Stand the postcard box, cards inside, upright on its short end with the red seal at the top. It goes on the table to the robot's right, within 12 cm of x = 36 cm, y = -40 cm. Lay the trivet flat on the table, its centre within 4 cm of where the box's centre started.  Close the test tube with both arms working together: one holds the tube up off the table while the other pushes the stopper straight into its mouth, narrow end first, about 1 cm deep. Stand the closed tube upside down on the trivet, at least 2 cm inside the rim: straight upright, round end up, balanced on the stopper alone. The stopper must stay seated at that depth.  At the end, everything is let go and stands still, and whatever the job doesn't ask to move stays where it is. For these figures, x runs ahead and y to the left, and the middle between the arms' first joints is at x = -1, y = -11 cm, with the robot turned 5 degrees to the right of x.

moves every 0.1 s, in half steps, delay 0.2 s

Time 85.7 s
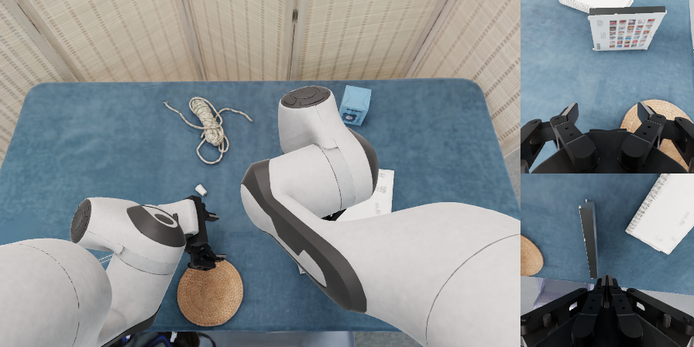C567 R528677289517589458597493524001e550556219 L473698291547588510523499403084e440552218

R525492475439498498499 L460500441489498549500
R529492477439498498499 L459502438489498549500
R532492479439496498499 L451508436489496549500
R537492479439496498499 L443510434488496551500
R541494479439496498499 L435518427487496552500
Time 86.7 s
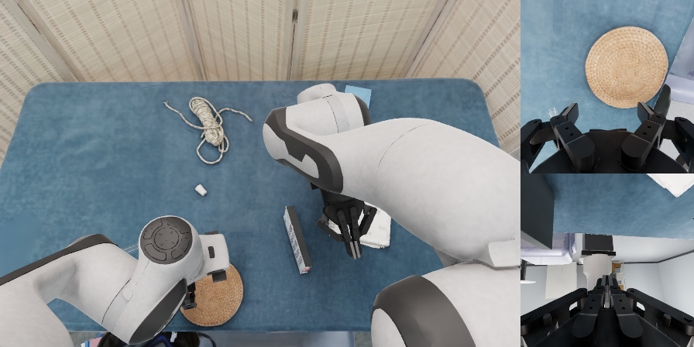C567 R547680280525543413597493524001e549577248 L455701271485599497523501403084e437550205

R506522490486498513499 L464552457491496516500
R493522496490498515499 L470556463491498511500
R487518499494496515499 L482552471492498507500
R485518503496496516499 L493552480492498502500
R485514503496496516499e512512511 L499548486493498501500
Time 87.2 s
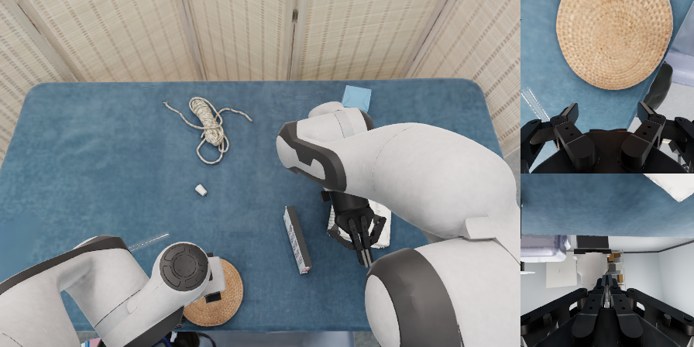C567 R553688277525534409597493524001e550584254 L445707261470595495524503403084e438550208

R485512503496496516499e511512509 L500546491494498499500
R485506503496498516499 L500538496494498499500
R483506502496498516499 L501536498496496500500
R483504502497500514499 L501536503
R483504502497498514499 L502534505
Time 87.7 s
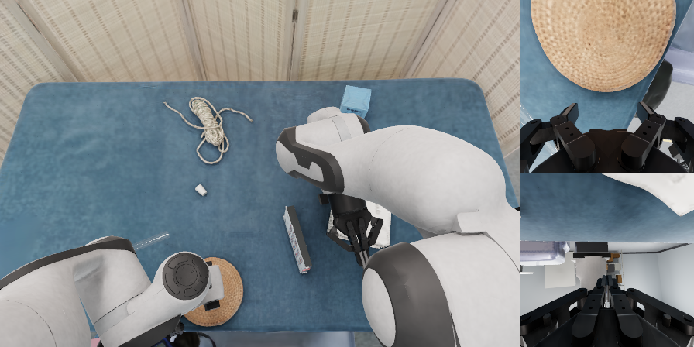C567 R554692277526534410597493525001e550586256 L444712258469595494523502403084e438551214

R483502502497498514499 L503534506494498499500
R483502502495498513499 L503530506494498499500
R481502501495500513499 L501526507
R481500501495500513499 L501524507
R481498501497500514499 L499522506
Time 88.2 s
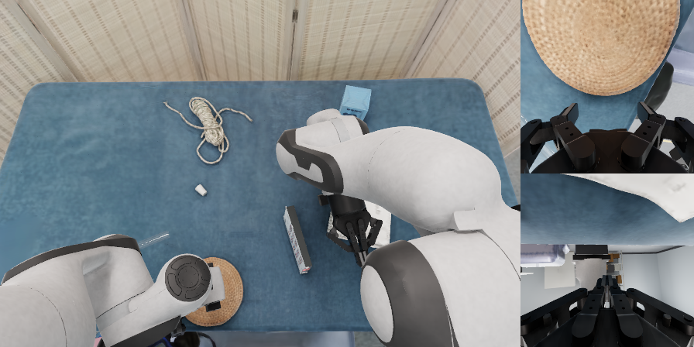C567 R554694277526534410596493525001e550587256 L445714258469595494524502403084e439552217

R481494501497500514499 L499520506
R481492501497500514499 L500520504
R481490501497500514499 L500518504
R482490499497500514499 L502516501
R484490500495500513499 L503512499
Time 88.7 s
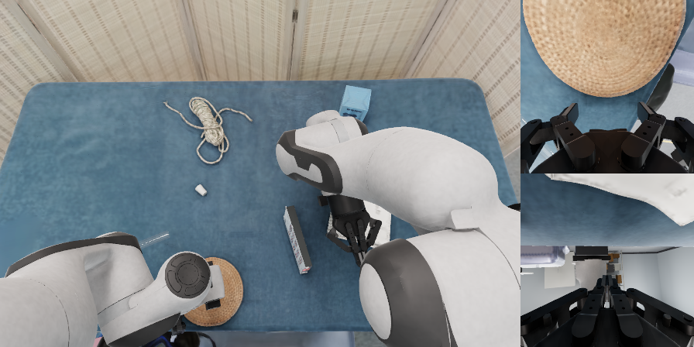C567 R554695277526534410596494526001e550588257 L444715259469595493524501403084e439553220

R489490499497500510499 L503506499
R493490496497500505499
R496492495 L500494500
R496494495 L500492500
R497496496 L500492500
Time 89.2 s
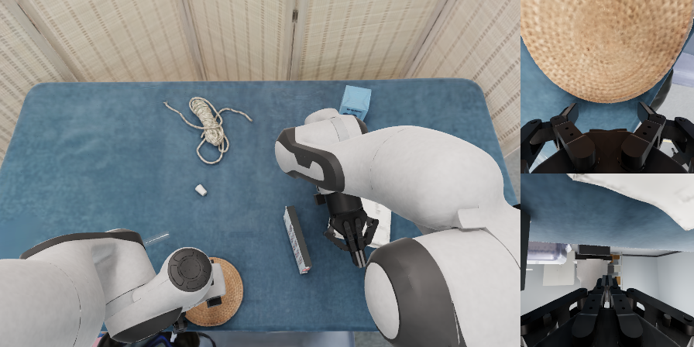C567 R552694278525534410596500527001e551588257 L445718259470595491525499403084e439554224

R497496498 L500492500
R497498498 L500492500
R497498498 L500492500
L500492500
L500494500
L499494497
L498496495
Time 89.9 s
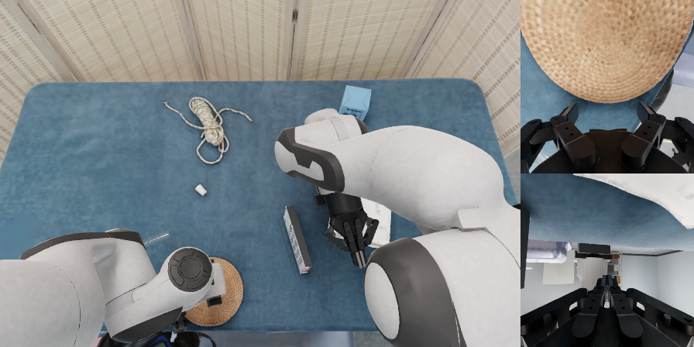C567 R552694277525534409596500527001e551587257 L445717260470595492525500403084e439554224

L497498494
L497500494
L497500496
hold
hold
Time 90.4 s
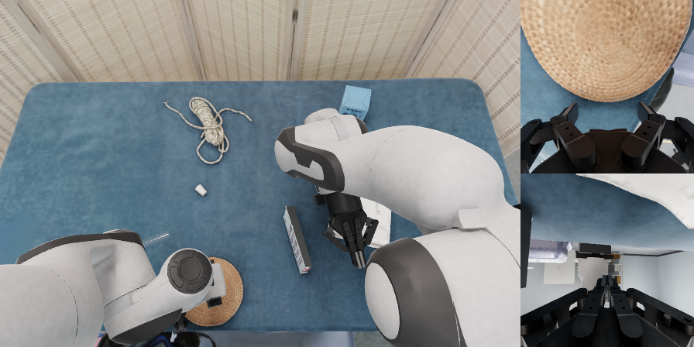C567 R552694277525534409597500526001e551587257 L445717259470595492524500403084e439554223

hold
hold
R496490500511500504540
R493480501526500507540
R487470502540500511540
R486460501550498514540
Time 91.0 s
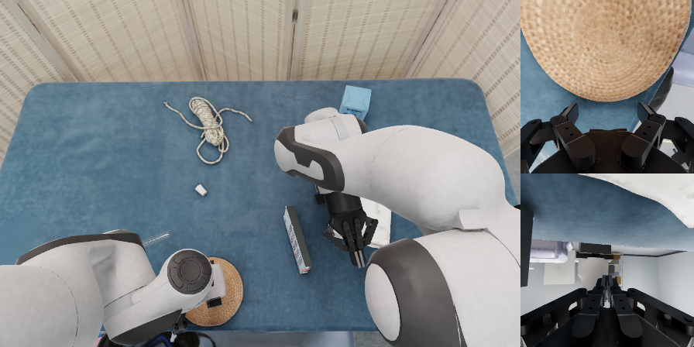C567 R551693278524537410597500526016e551584254 L445717259469595492524500403084e439554223

R481454497553498516533
R480456496555496517520
R477464492557496518507
R476472494554496518500
R476478494554496518500
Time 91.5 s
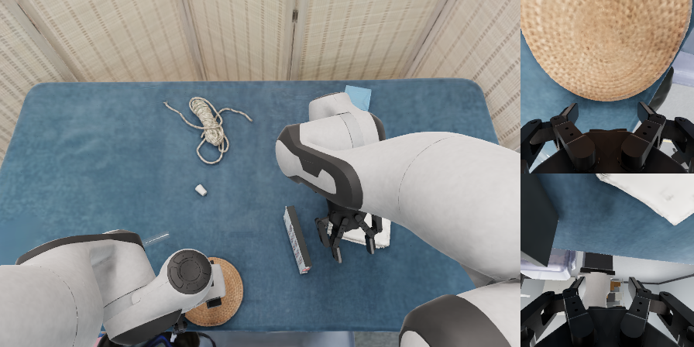C567 R546686281520565427596500526062e552568239 L445717259469595492524500403084e439554223

R475482495554496518500
R471486498554496518500
R470486501554494518500
R467488502554494518500
R464490503555494517500
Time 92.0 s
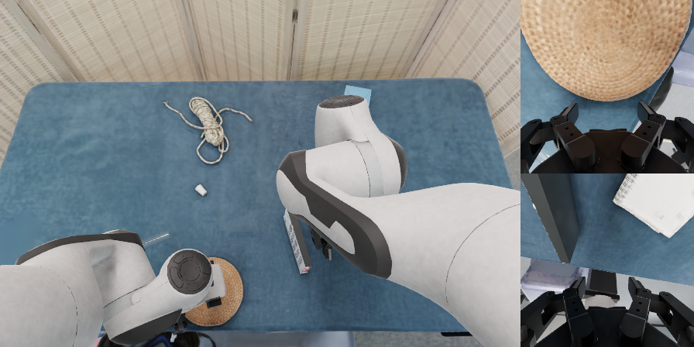C567 R540682282513587453596500527062e553555218 L445717259469595492525500403084e439554223

R461494504555494517500
R460496503553494516500
R456500501553492516500
R453504502554492514500
R451514498554492514500
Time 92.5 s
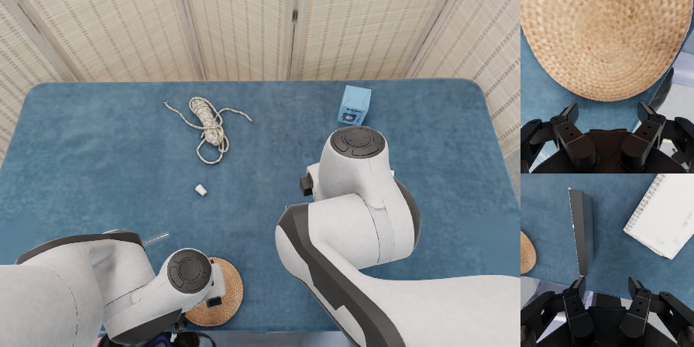C567 R532682284503599485596501528062e553550201 L445717259469595492525500403084e439554223

R449522497554492514500
R453536494548494513500
R457546495540496511500
R471536495526498507500
R476538503514498503500
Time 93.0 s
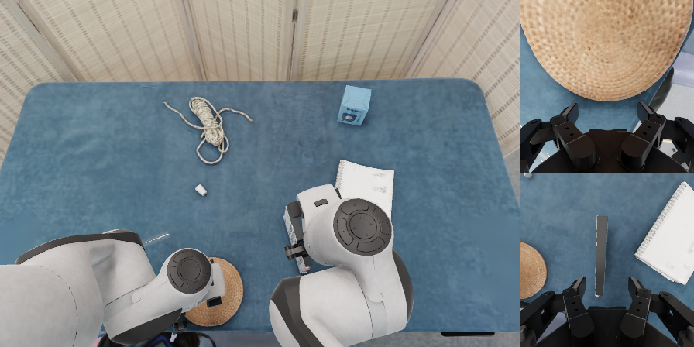C567 R523686285494598518595500531062e553549193 L445717259469595492525500403084e439554223

R480542512505498503500
R481536517
R485542519
R485542519
R484540521
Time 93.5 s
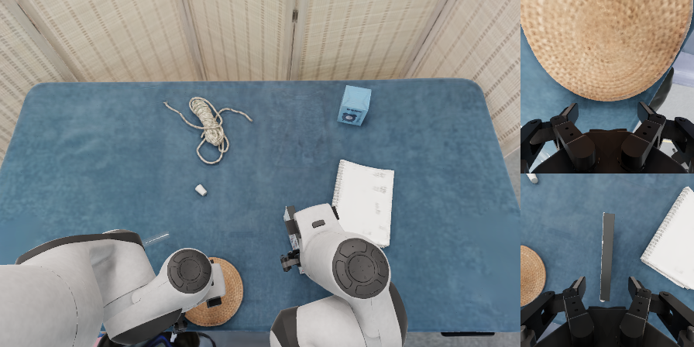C567 R522691284492597524595500530062e551550197 L445717259469595492525500403084e439554223

R482532520
R482530520
R481528522
R479528521
R482530520
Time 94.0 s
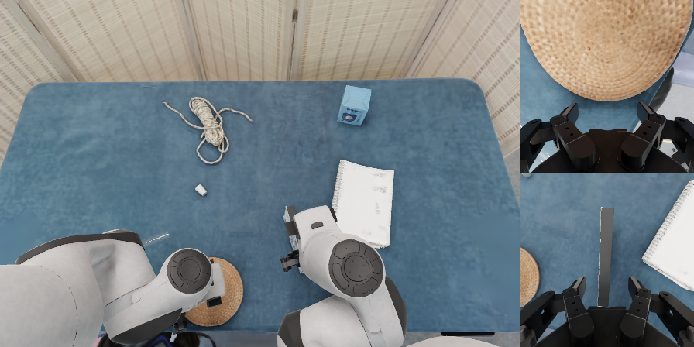C567 R522695284493597524595499530062e551551203 L445717259469595492525500403084e439554223

R484530521
R485526519
R484520516
R481516514
R479512513
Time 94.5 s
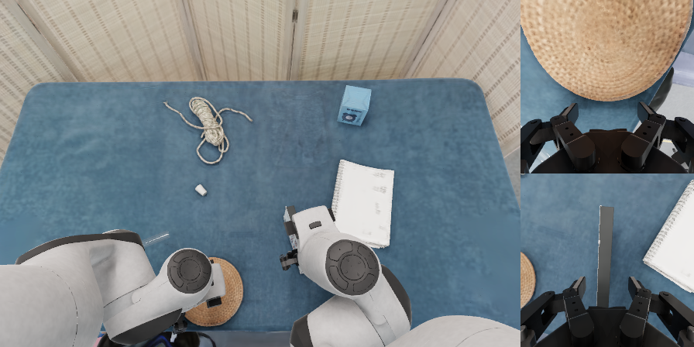C567 R523698285494597524596499530062e552552207 L445717259469595492525500403084e439554223

R479510513
R480512512
R483512511
R489512508
R495508504
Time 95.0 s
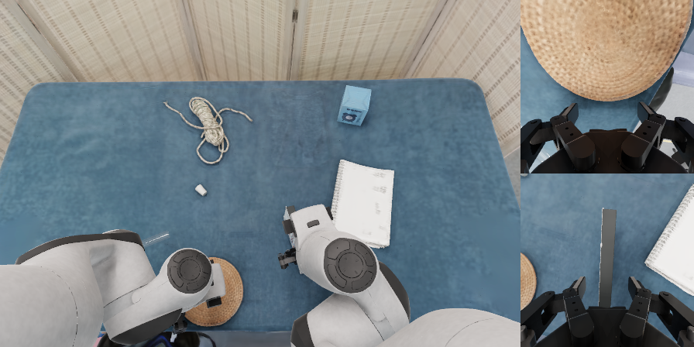C567 R521699286493597524595500531062e552552210 L445717259469595492525500403084e439554223

hold
hold
R501494498
R501494498
R501494498
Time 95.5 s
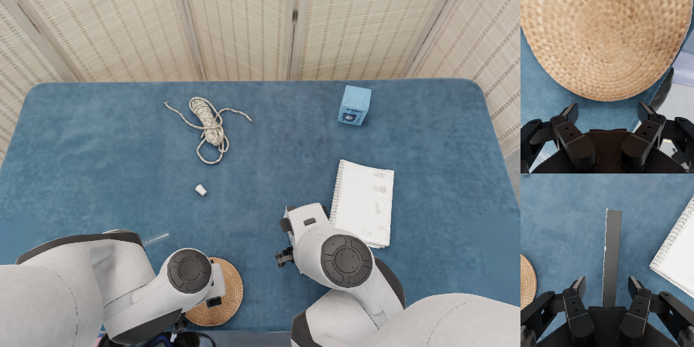C567 R520700287492597524595500532062e552553213 L445717259469595492525500403084e439554223

R501494498
R503494499
R503494499
R503494499
R503494499
R503494499
R504494497
R502496497
R503498495
R504500493
R502502492
R503502495
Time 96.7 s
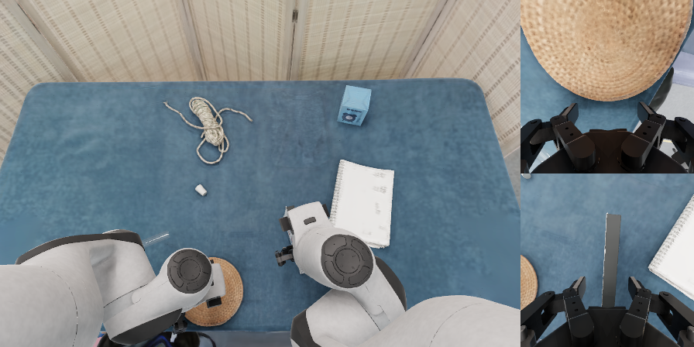C567 R520699288492597525595500532062e552553212 L445717259469595492525500403084e439554223

hold
hold
hold
hold
R502504501500502500460
R503506502500504500460
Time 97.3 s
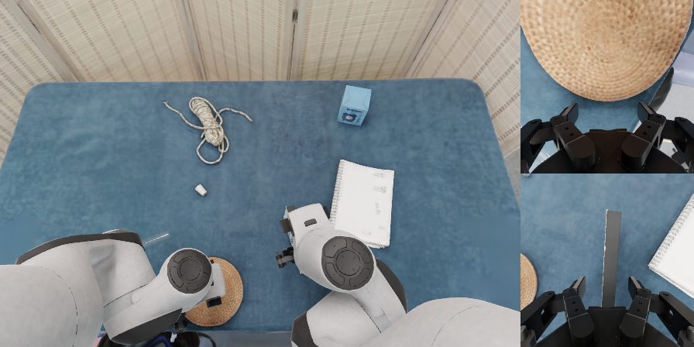C567 R520699287492597524595500532062e552553212 L445717259469595492525500403084e439554223

R505510503500506500460
R505512503500506500460
R503510504500504500472
R498510503500502500482
R497510505500500500485
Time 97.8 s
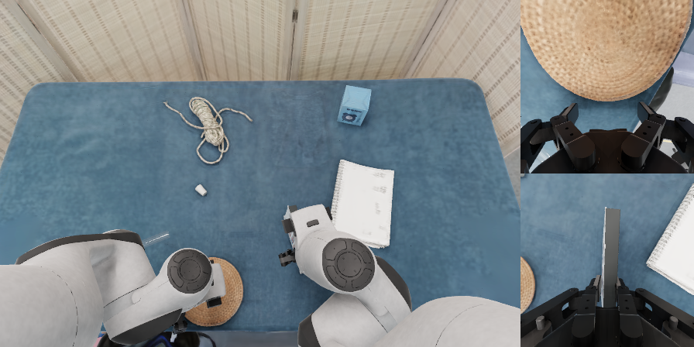C567 R521700287493597525596500528015e552553212 L445717259469595492525500403084e439554223

R497510505500500500485
R497510505500500500485
R497510505
R496510507
R496510507
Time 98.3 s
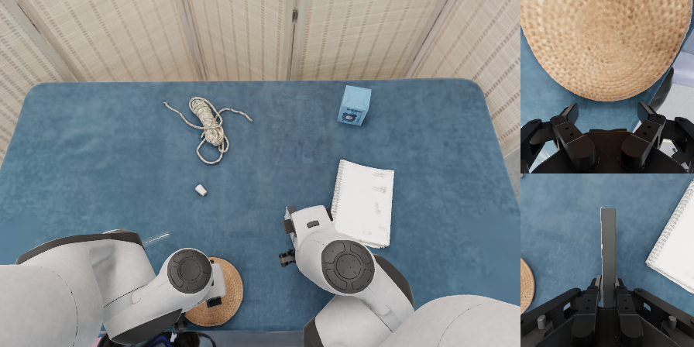C567 R521700286493597525596499527015e552553212 L445717259469595492525500403084e439554223

R496510507
R496510507
R496510507
R496510507
R497480505494500499490
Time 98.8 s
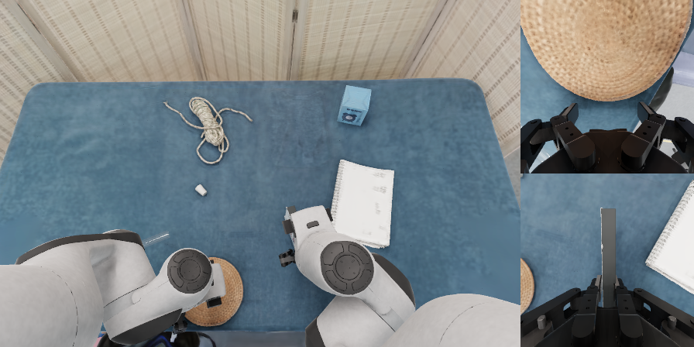C567 R521700286494597525596499528015e552553211 L445717259469595492525500403084e439554223

R498448503488500498490
R505424498472498493490e496478404
R512402491460496489490e503476392
R521394482452494487490
R524400481453496490490
R529422482451498489490
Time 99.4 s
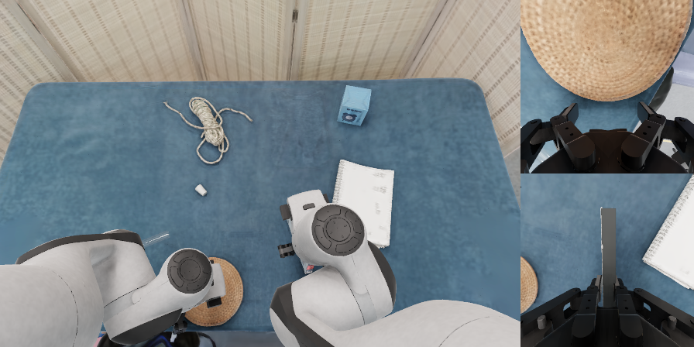C567 R522693287500600507596498527015e551552207 L445717259469595492525500403084e439554223

R525442480449498493490
R522458480447498493490
R518468485446496495490
R518476487444496494490
R519482490442496493490
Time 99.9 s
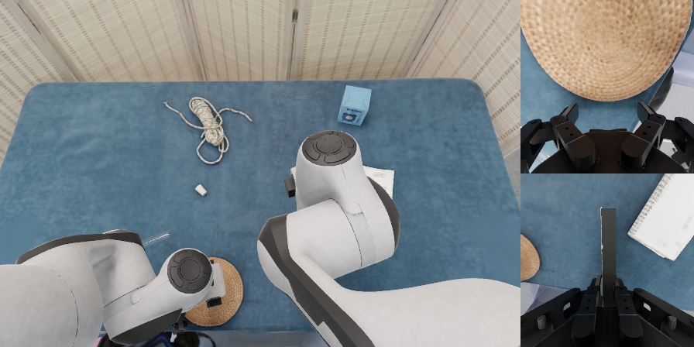C567 R529680284511596475596496526015e552552206 L445717259469595492525500403084e439554223

R523484492442496493490
R526486494442496493490
R526486494442496493490
R526486494442494493490
R527486492444494494490
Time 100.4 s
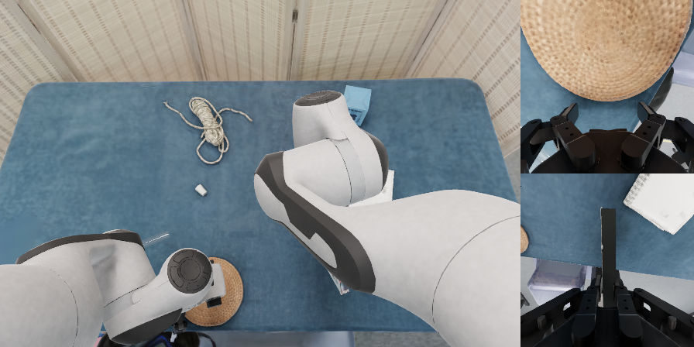C567 R535678281518583446597496526015e551557221 L445717259469595492525500403084e439554223

R525486491443496496490
R525486491443496496490
R527486492442496498490
R529488493442498498490
R530490491441498499490
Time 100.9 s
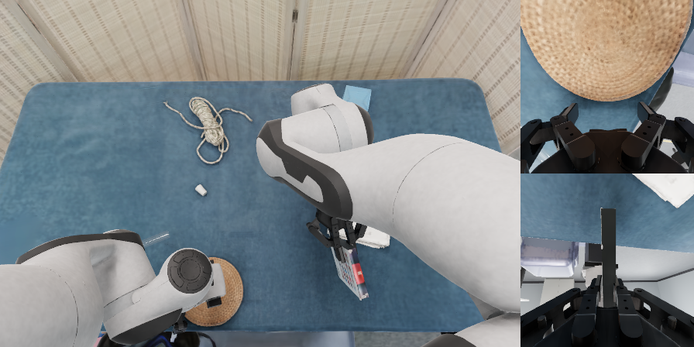C567 R543678278526554420596493527015e550570241 L445717259469595492525500403084e439554223

R537510491449500501490
R540528490460500506490
R529524493472500510490
R515524494482500513490
R499516497488500514490
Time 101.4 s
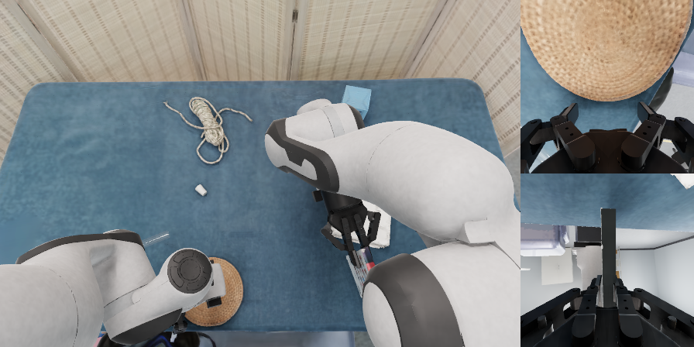C567 R552685276529528409596493528015e549584254 L445717259469595492525500403084e439554223

R491512500494498515490
R487504502496498516490
R487506502496498516490
R487504502496498516490
R487506502498500517490
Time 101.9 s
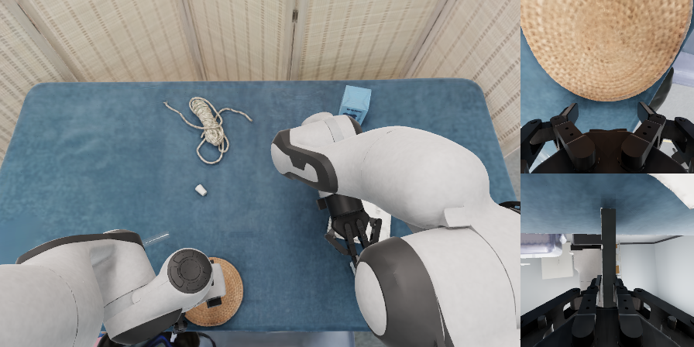C567 R553691275529525408596493528015e550590258 L445717259469595492525500403084e439554223

R486500501498500517490
R486500501498500515490
R486504501498500515490
R486506501498500515490
R486510501498500515490
R486512501498500515490
R486516501498500515490
R486516501498500515490
R486516501498500515490
R486516501498500515490
R486516501498500515490
R486516501498500515490
R486516501498500515490
R486516501498500515490
R486516501498500515490
R486516501496500523490
R486516501494500531490
R486516501494500531490
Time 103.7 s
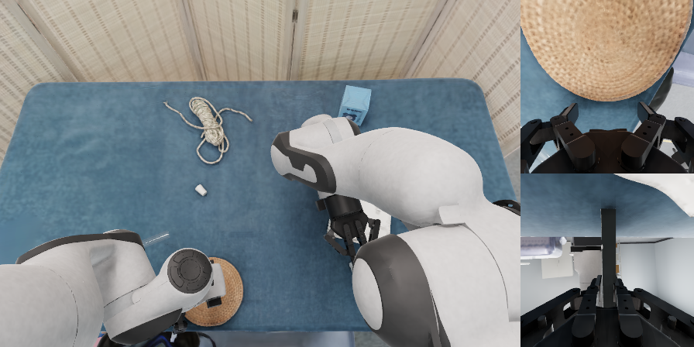C567 R553693276529524407596493528015e550591259 L445717259469595492525500403084e439554223

R484516500496500528490
R480516498496500523490
R479516497497500521490
R478516499497500521490
R478516499497500521490
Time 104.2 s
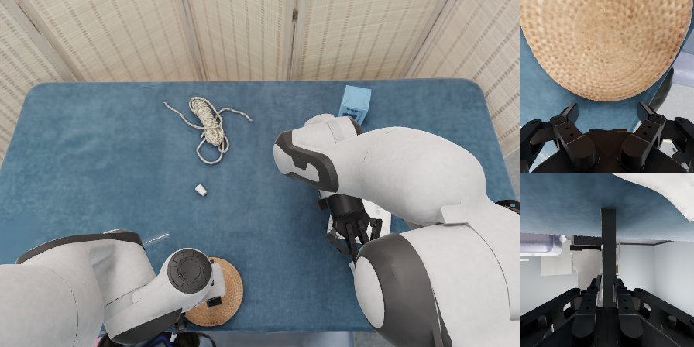C567 R554693276528524407596498529015e550592259 L445717259469595492525500403084e439554223

R478516499497500521490
R478516499497500521490
R478516499497500521490
R478516499497500521490
R482512499498500517490
R488510500498500512490
R489510499498500512490
R494506499498500508490
R500504500500500504490
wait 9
R493504501499500511539 L510502503
R487504499498500515539 L520506504
R487504499498500515539 L537506511500494500500
R487500499498500515527 L549506515500490500500
R479482525498500515514 L557504518500486500500
R472466551499500513500 L557504520501484503500
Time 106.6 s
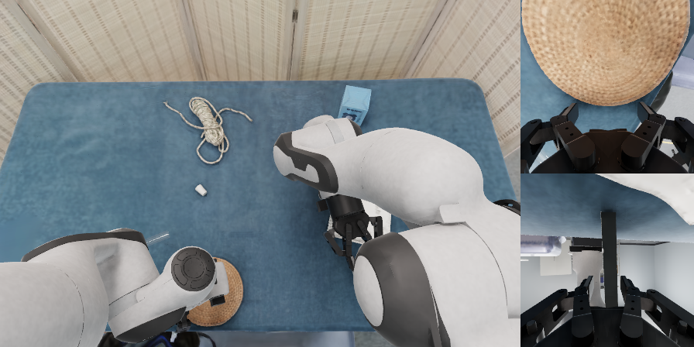C567 R555694276529524407596498529052e550593260 L448717260471595491527499404084e440554224

R467452576506502510500 L556504522501482503500
R467446589510504508500 L555504524501482503500
R469456568508504507500 L540504518501486503500
R481466551516508500500 L539504520501486503500
R490478535523512495500 L540502522501482503500
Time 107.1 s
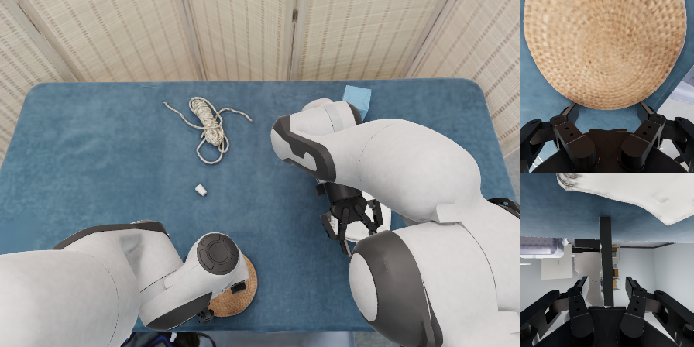C567 R553690287528530409596495528054e550594260 L459717264472595489535499406084e444556227

R496484528531516490500 L545502525501482503500
R497484521537518491500 L550500530501482503500
R496476516542520491500 L553500532501482503500
R493470508542522494500 L553502532499482502500
R490468501542524494500 L552502534499482502500
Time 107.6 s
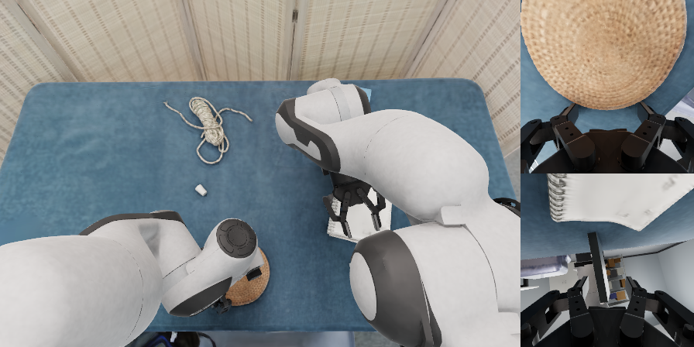C567 R556691296527543414596478518054e550592259 L467717269473595486544499410084e446558231

R489470496541526495500 L552502534501484503500
R485472494541528495500 L551502535501486503500
R485476494540530497500 L551502535501486503500
R483476493542530498500 L551502535501486503500
R483478493541530500500 L549500536501486503500
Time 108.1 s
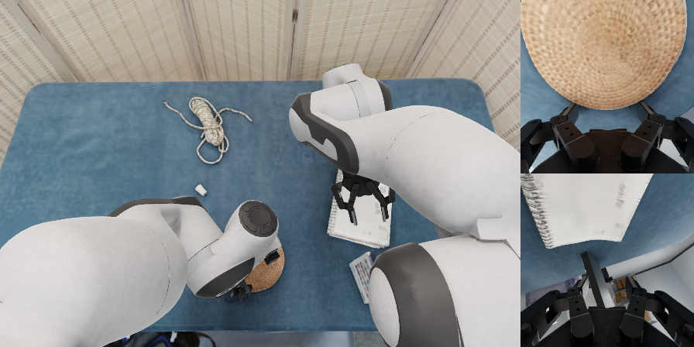C567 R559690301524562426593463499054e552582253 L477717274474595483552499415084e449561235

R483476490541532500500 L549500536501488503500
R483476490540532502500 L549500536501490503500
R483476490540534502500 L549500539501490503500
R483478490541534504500 L549500539501490503500
R481478489541536504500 L548500541501492503500
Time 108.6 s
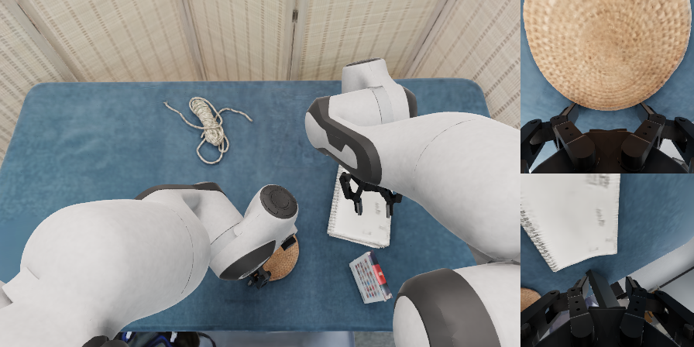C567 R562691306519578441587458473054e553573245 L486718280475595482557499418084e452565239

R481478489540536506500 L548500541501492503500
R483478490540536506500 L548500541501494503500
R482478492540536506500 L549500543501494503500
R483478493541538509500 L549500543501494503500
R484478491540538511500 L548498545501494503500
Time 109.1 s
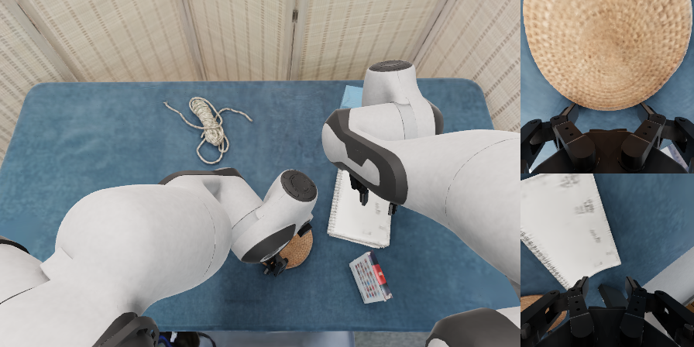C567 R565691309514589457578463449054e555566237 L495718286476595481560499420084e455568243

R484478491540538511500 L533496532
R487476491540538511500 L518496521
R486476492539538512500 L501482507
R488476493539540512500 L491466500
R484476487527528513500 L488468500
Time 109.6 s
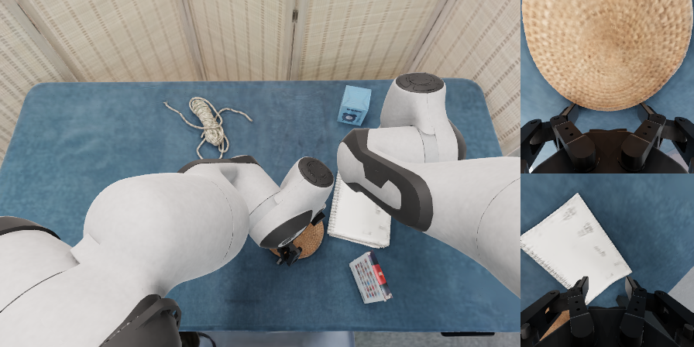C567 R567691314508598481561480424054e557560229 L502718291476595480561499421084e458572246

R485478482521522512500 L487456499
R482478483517516511500 L486448501
R483480486515514510500 L484444500
R483480486512512511500 L484444500
R484480484512510511500 L482448499
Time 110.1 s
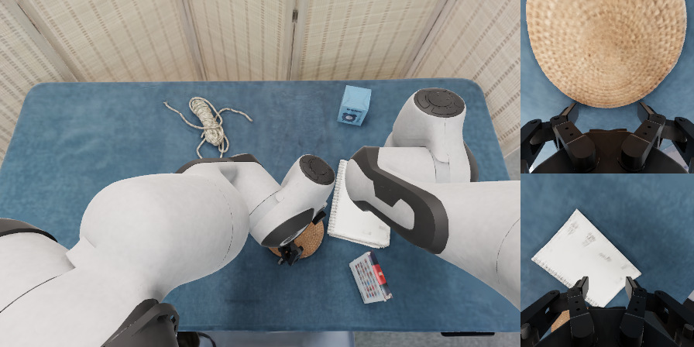C567 R568690315505600492551491414054e558558224 L502715291476595479562499422084e458570245

R484478484512510511500 L480452496
R485478485510510510500 L478456495
R486478483510510510500 L479458493
R485478482509508512500 L479462493
R485478482508506511500 L479468493
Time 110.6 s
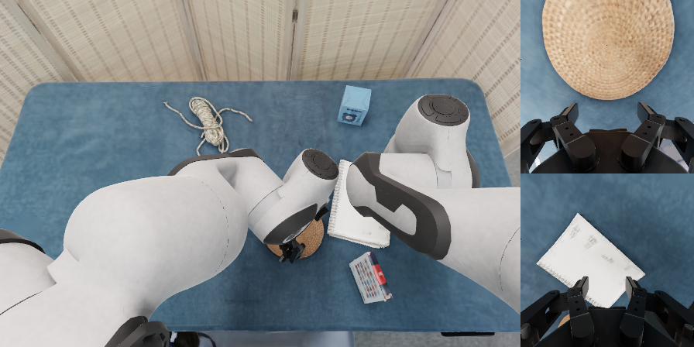C567 R568690316505600496547495412054e558557223 L502710291476595480563499422084e457568243

R483478481506506510500 L478472495
R483478481506504510500 L480476496
R485480485505502507500 L480476496
R488484489503500506500 L480476496
R492490493 L482478495
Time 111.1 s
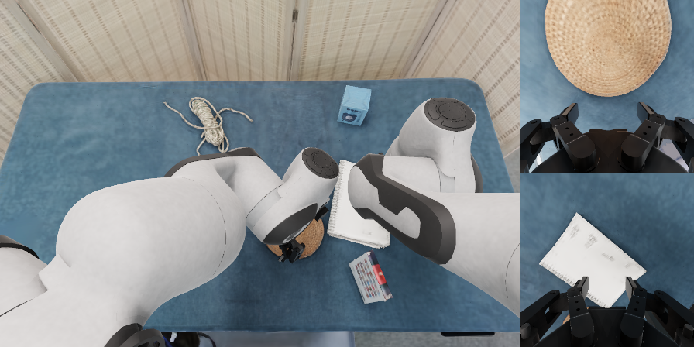C567 R567689314502600499544498410054e558556221 L502709291476595480562499422084e456567241

R497496498 L489482496
L495490497
R502506505
R502506505 L503504499
R502506505 L503508502
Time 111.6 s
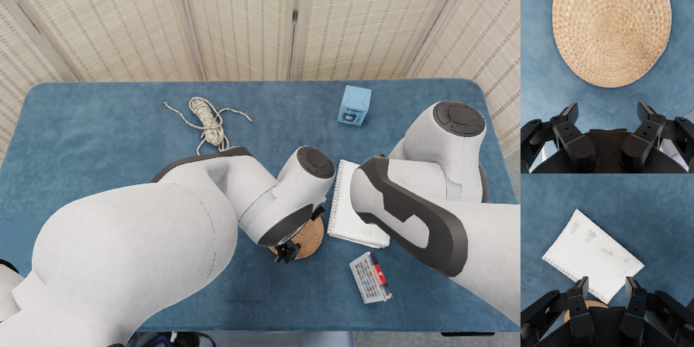C567 R566687313500600500544500410054e558555218 L499705290475595481562500421084e455565239

R502506505 L503508502
R500506504 L503506504
R502506505 L503506504
R502506505 L503506504
R502506505 L503506504
R501504507 L503506504
R501502507 L504506505
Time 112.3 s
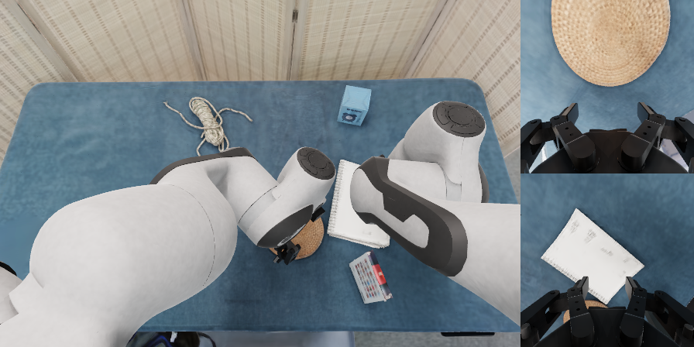C567 R566688312500600499545500411053e558555218 L499705290475595481562500421084e455564238

R501500507 L504504505
L503504506
L503502506
L503500504
hold
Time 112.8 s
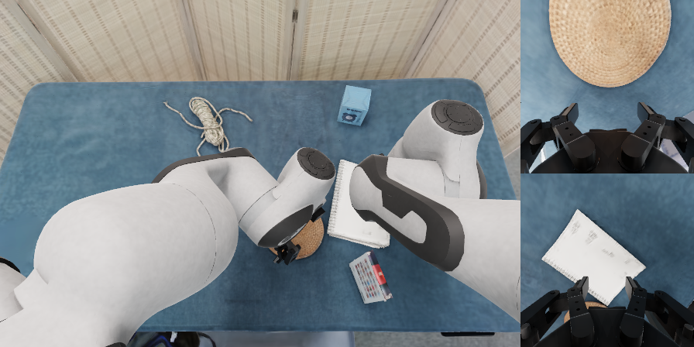C567 R566688314500600499545500411053e558555219 L499706290475595480562500421084e455565239

hold
hold
hold
L474486502504504493469
L449470501508506486469
L442466498509506484473
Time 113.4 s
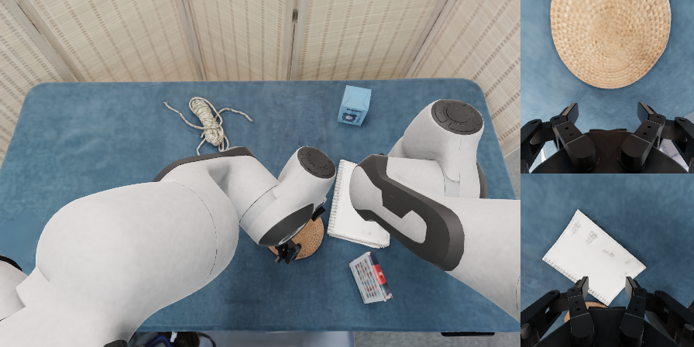C567 R566688314500600499545500411053e558555219 L500706291476595481561499421081e454564238

L420452492511506481489
L410442485513508480500
L403436481516510479500
L421446477515508485500
R479498500500508500500 L418452475515508485500
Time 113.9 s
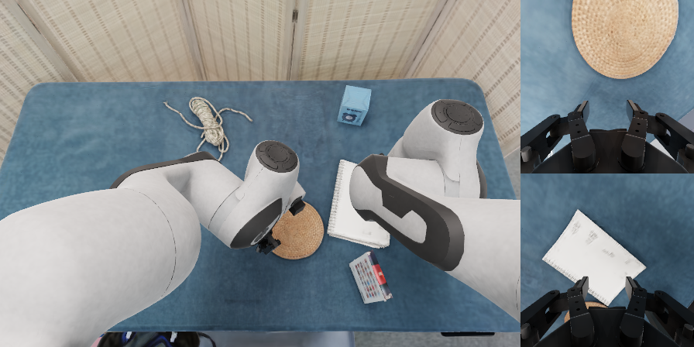C567 R566688314500600499545500411053e558555219 L491703294487598484558495419054e448560233

R461498504500516500500 L415458476514508483500
R444498506500524500500 L406462480515510481500
R449498506501520498500 L419470481514508487500
R440498510501526498500 L414474482514508487500
R434498512501532498500 L415478480514508487500
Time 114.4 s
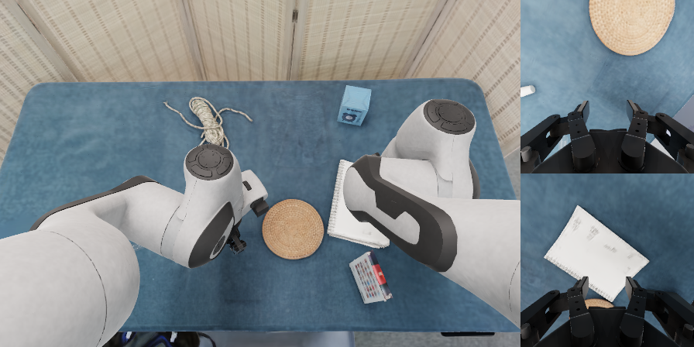C567 R560688314499600499539500408053e557555219 L475696294500600493553493416054e442553220

R425498516501536498500 L406482480516508484500
R441500515499528497500 L421484481513506489500
R437502515499530497500 L418486480513506489500
R434504516499534497500 L418486482514508487500
R426504518499538497500 L411488483515510485500
